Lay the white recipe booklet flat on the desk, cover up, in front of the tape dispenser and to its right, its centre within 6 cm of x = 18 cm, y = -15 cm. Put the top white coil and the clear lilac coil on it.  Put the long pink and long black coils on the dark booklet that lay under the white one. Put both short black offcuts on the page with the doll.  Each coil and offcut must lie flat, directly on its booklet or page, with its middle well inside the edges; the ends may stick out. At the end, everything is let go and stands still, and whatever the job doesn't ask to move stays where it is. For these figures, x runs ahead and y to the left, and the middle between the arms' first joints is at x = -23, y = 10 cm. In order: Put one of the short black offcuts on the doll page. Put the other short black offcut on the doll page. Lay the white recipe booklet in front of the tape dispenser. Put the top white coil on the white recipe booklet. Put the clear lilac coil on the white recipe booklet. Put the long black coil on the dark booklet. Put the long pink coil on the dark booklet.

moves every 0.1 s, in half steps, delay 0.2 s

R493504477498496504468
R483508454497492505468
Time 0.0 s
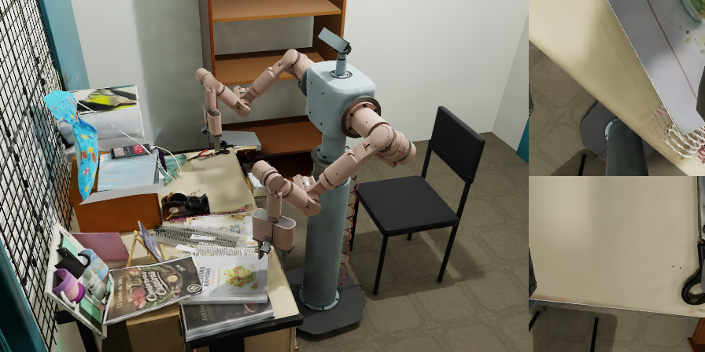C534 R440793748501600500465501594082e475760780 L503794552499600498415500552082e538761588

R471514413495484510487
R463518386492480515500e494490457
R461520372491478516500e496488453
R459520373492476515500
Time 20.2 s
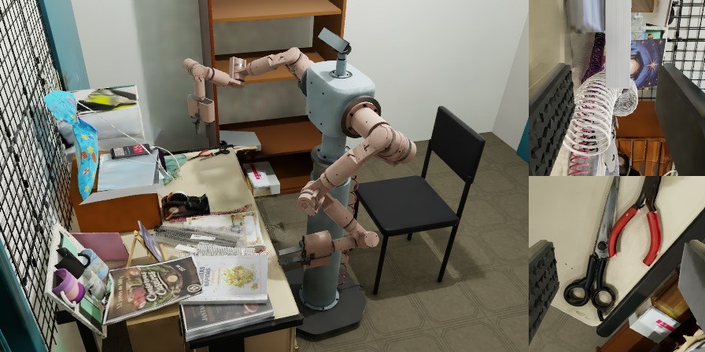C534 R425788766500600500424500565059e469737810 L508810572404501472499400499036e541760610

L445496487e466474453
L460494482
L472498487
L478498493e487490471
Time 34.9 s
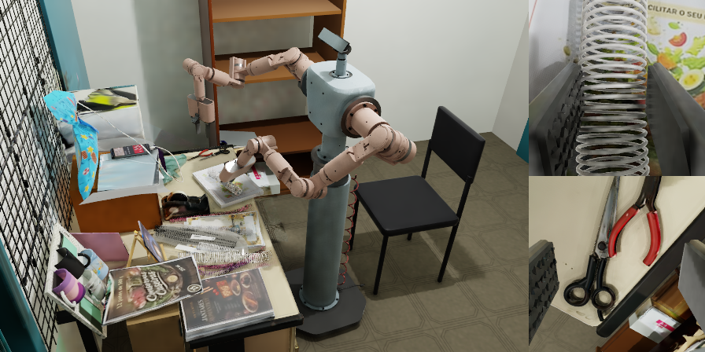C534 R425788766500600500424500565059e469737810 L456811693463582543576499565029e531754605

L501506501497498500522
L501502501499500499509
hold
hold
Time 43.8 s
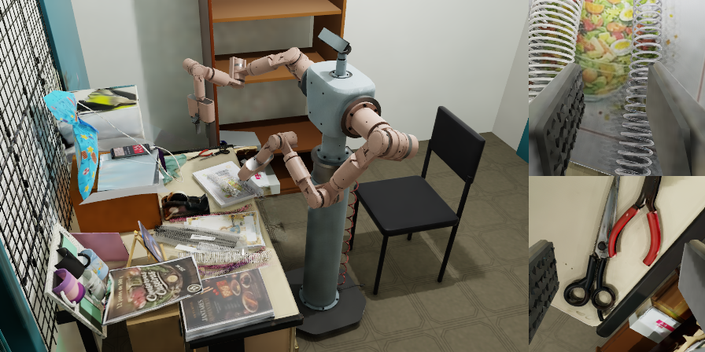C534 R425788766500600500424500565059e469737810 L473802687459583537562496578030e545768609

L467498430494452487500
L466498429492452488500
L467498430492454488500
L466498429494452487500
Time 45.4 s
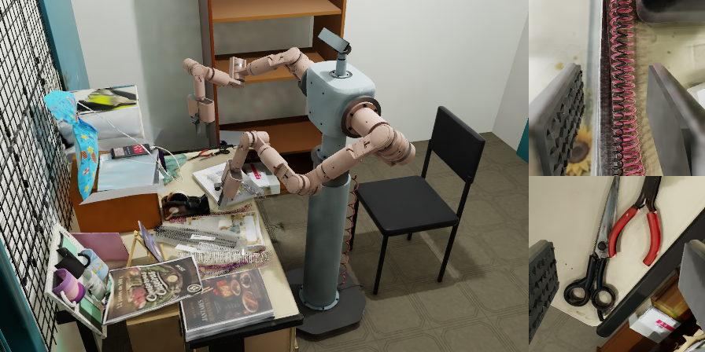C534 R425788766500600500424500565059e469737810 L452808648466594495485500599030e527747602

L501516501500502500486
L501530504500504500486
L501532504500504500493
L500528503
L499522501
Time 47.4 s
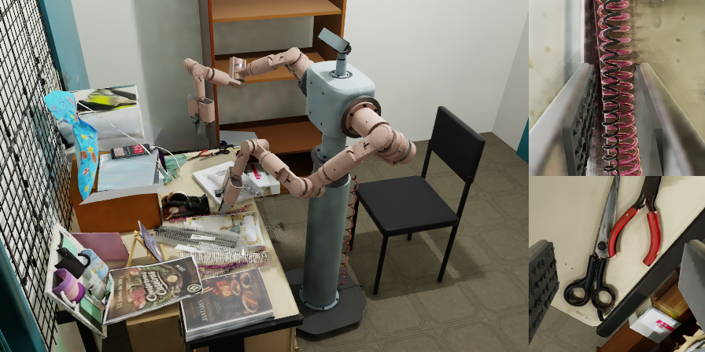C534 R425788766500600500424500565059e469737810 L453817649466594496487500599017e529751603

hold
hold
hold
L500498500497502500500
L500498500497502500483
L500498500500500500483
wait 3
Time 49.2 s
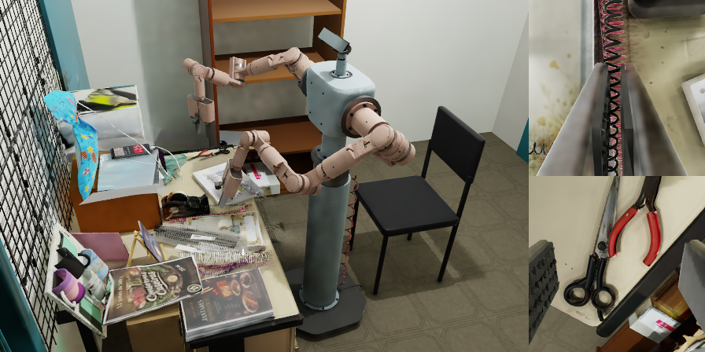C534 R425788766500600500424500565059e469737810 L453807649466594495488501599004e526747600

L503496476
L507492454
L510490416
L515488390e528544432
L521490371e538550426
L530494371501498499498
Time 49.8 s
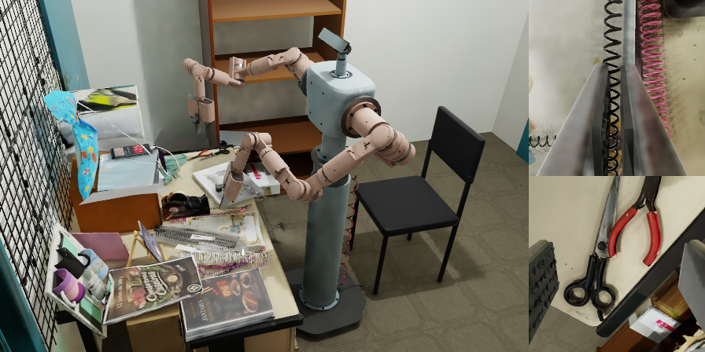C534 R425788766500600500424500565059e469737810 L454804635466594496490501599004e529750590

L533496369500502500498
L536498369
L541502369499502499498e557534420
L543504371499504499498e562532426
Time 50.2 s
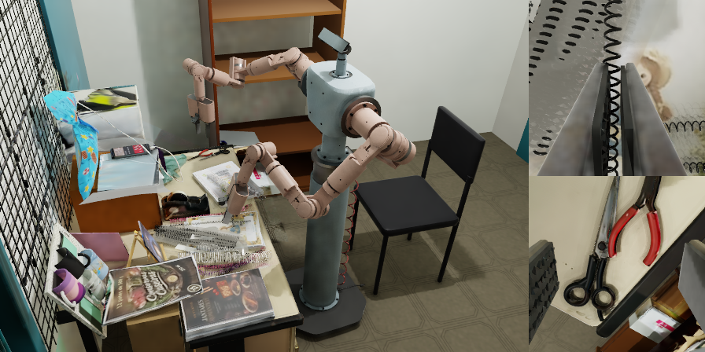C534 R425788766500600500424500565059e469737810 L462802606466594497492500600004e538758571

L544506375
L544504372500502500498
L546502371500504500498
L546502371
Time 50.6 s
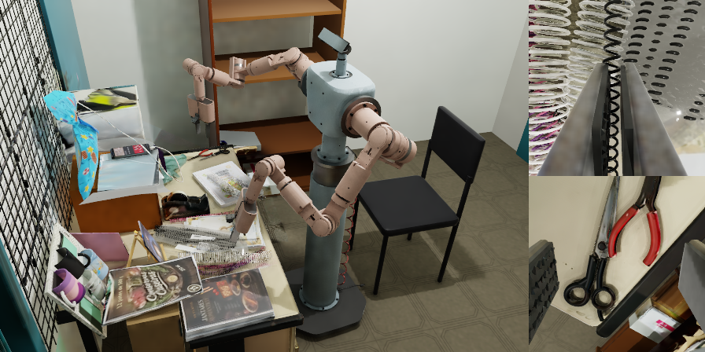C534 R425788766500600500424500565059e469737810 L469803584466594498495500600004e549761556

L546502371500502500498e573498429
L543502374e571496439
L544504372500502500498
L543504374
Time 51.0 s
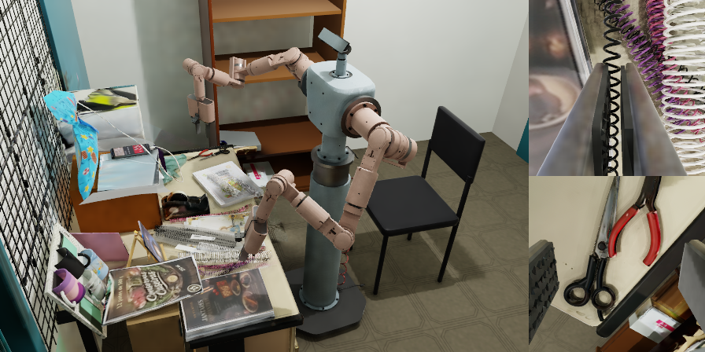C534 R425788766500600500424500565059e469737810 L479803555465594499499500600004e565759538

L529512370500500500498
L513522370
L500524395e517486483
L495524419e499494496
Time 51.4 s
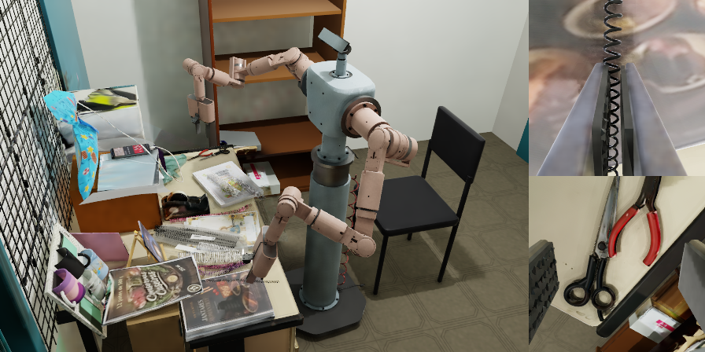C534 R425788766500600500424500565059e469737810 L483806532465594500501500600004e575757530

L492522458
L498522486
L500514497500500500522
L501506499501500499522
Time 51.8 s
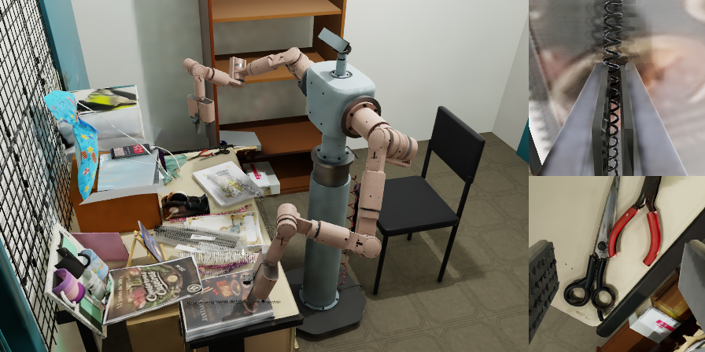C534 R425788766500600500424500565059e469737810 L483810521465594500500500600004e577755528

L500500500500500500510
hold
hold
hold
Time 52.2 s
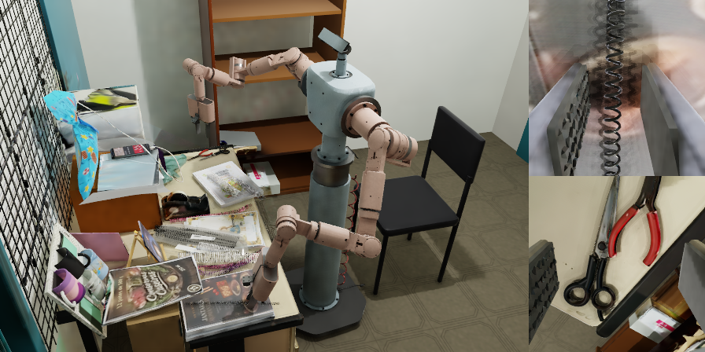C534 R425788766500600500424500565059e469737810 L483811521466594500500500600024e578755528

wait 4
L500476500
L500452500
L499444541502492496521
L497448581505486493521
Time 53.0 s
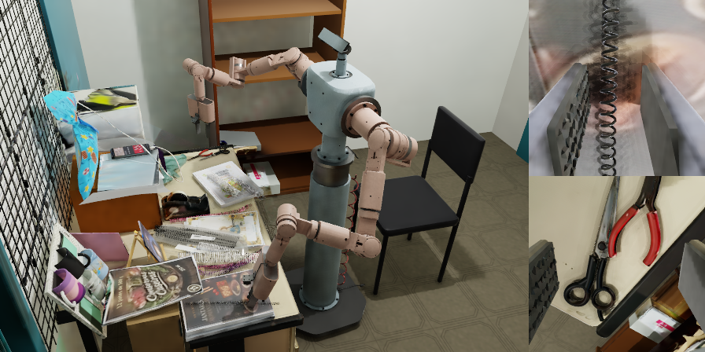C534 R425788766500600500424500565059e469737810 L484806523467594499498500600031e574755529

L493470616506484492507
L494490631508480491500e431536573
L495500641508482491500e428542588
L494502640509480489500
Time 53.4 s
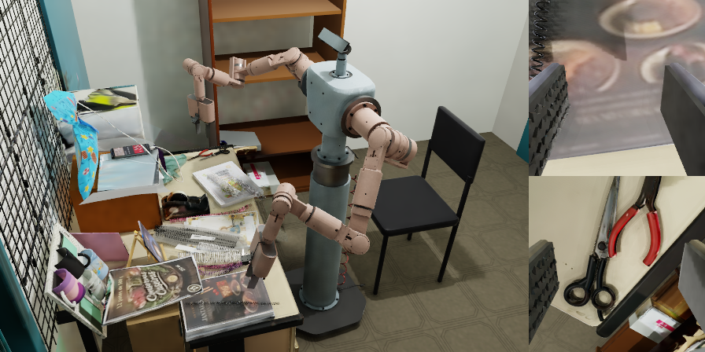C534 R425788766500600500424500565059e469737810 L483800541472596499485497599045e566756536

L495502641509480489500
L495498641508482491500
L495500641508482491500
L495500639509480489500e449518620
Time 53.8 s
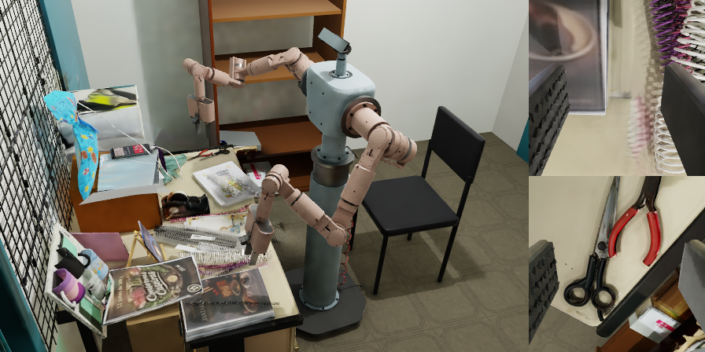C534 R425788766500600500424500565059e469737810 L483801570480598501467493594045e553762555

L496500640509480489500e453512625
L496500646510480491500
L496500643509480489500
L498500642509480489500
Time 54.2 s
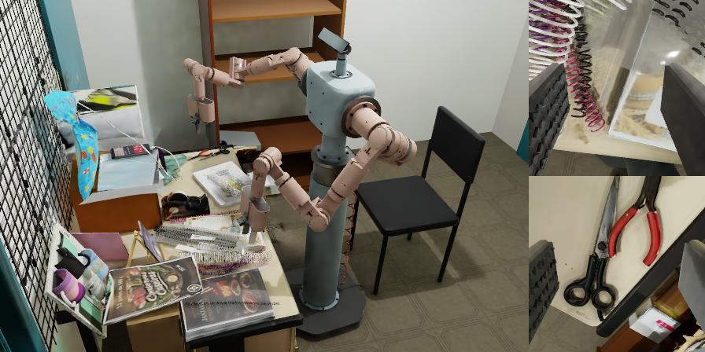C534 R425788766500600500424500565059e469737810 L482801601488599505450490586045e542764580

L498500639508480491500
L499502640508480491500e476476575
L498510642506486492500e478474560
L498520636505490493500
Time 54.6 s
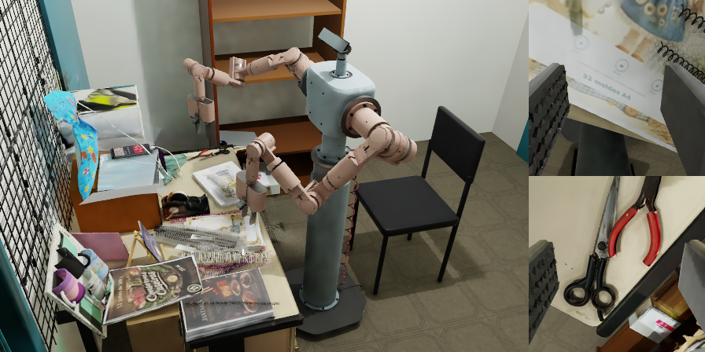C534 R425788766500600500424500565059e469737810 L482802630495599509435490576045e536760597

L494528629504492496500
L492532620503498497500e456446502
L494528583e462450499
L493520555
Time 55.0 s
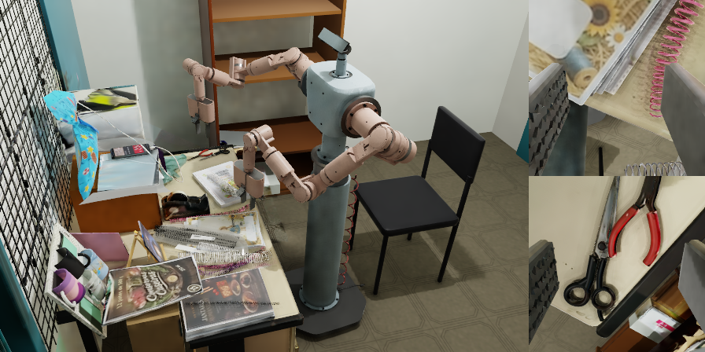C534 R425788766500600500424500565059e469737810 L481808654497599512431490571045e532754602

L497510527
L498502507
hold
hold
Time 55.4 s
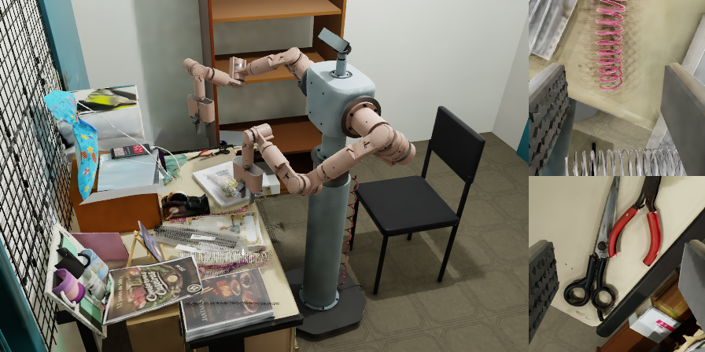C534 R425788766500600500424500565059e469737810 L480810662497599512432490572045e527748602

hold
hold
L499518499500498500477
L497536497500498500477
L496536496500500500490
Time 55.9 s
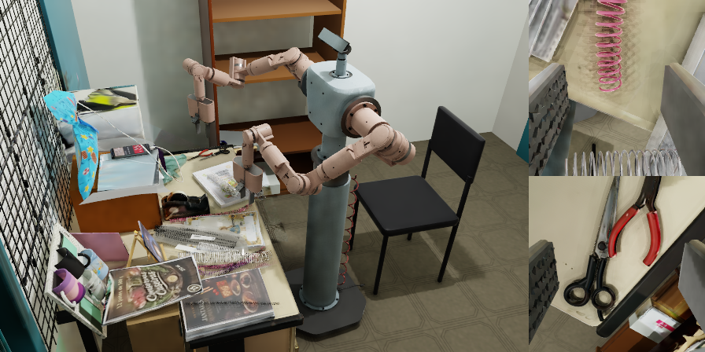C534 R425788766500600500424500565059e469737810 L479812662497599512431489572029e527749602

L499534499
L500528500e514518509
L501526501e513518512
L500500500500500500500
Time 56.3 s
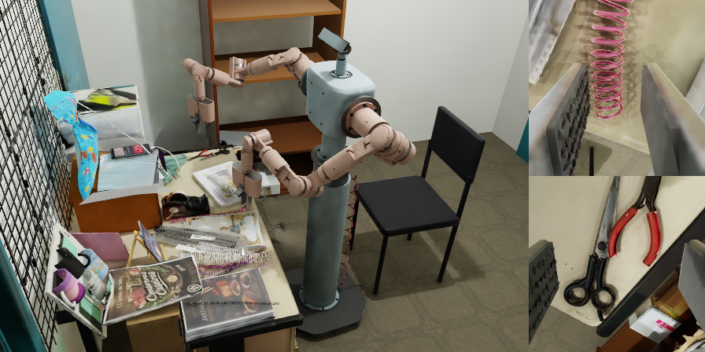C534 R425788766500600500424500565059e469737810 L479818661496599511431489572024e529750602

L500500500500500500500
L495500497
L496502498
hold
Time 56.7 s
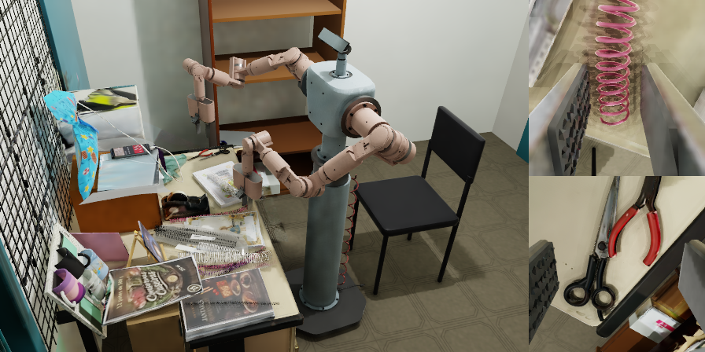C534 R425788766500600500424500565059e469737810 L479819662497599512432490572024e529752603

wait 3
L500502500
L500504500
L500504500
L500504500
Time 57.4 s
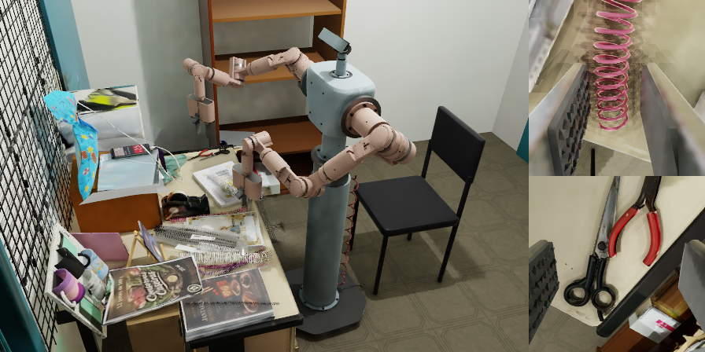C534 R425788766500600500424500565059e469737810 L479819661497599512431490572024e529752603

L500506500
L500504500
hold
hold
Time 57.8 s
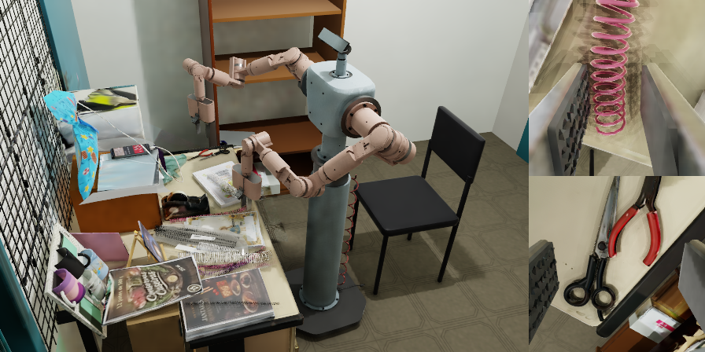C534 R425788766500600500424500565059e469737810 L479819661497599512431489572024e529752603

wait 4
L500500500500500500476
L500500500500500500476
L500500500500498500494
L500500500500500500494
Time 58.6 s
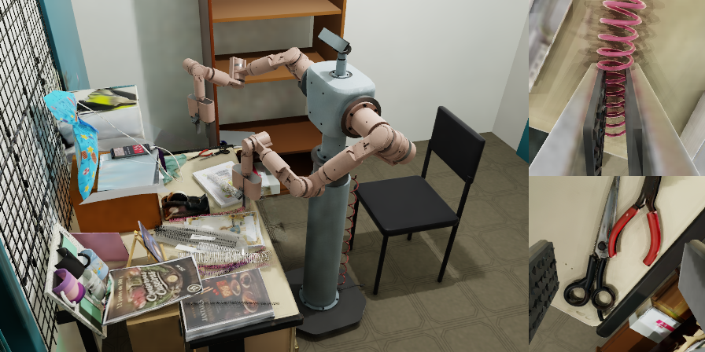C534 R425788766500600500424500565059e469737810 L479819661497599511431489572008e529751603

L500500500500500500494
L500478500
L500458500
L500452500
L499452499
L497472500
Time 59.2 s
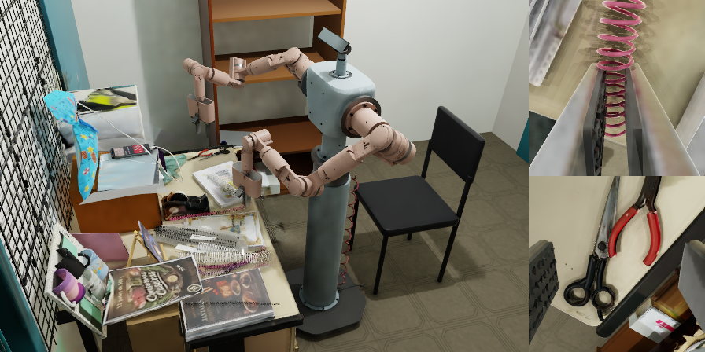C534 R425788766500600500424500565059e469737810 L479814661497599511431490572008e528750602

L497490500
hold
hold
hold
